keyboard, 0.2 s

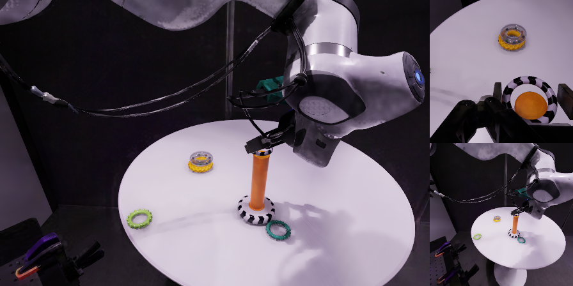R 106 308 547, -44 64 63, 82 2 57, 61. Camera 525, 0 48 87, 100 0 0

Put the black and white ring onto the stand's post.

> x17
